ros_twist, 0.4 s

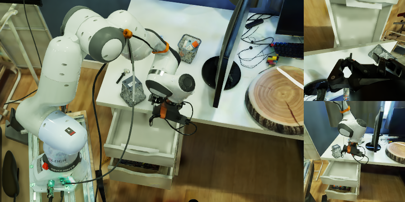R 421 233 68, -17 36 -92, -88 36 31, 78. Camera 183 -659 1476, 12 55 -83, 98 -21 0

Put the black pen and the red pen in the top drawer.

twist: {linear: {x: 0.047, y: 0.110, z: -0.035}, angular: {x: -0.32, y: -0.27, z: 0.56}}
gripper: {position: 0.067}
